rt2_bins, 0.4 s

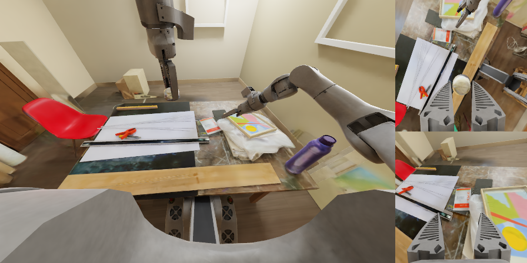R 499 -191 238, 44 41 -80, 42 -88 -22, 119. L 292 125 511, 0 0 -100, -87 -50 0, 61. Base. Head 0 45. Camera -113 26 708, 70 0 -71, 1 -100 0

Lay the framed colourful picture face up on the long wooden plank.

0 137 97 108 101 139 128 1 128 128 128 128 128 128 212 128 128 128 128 128
